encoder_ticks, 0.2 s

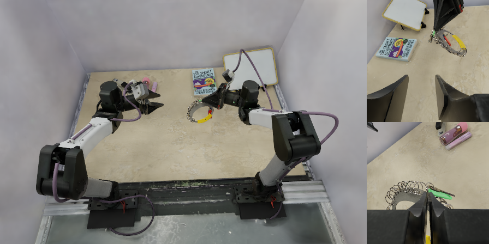R joints 8 96 46 42 -55 17, 384 -102 188, 44 89 -8, 81 -44 -40, 2. L joints -10 80 48 23 60 21, 346 97 244, 32 -94 -10, -93 -30 -22, 39. Camera -149 13 879, 52 -2 -86, -4 -100 -1
2137,3142,2572,2528,1418,2238,2,1929,2963,2590,2310,2727,2287,39

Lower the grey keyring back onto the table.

2167,3131,2538,2511,1516,2237,0,2001,2906,2557,2321,2798,2171,40
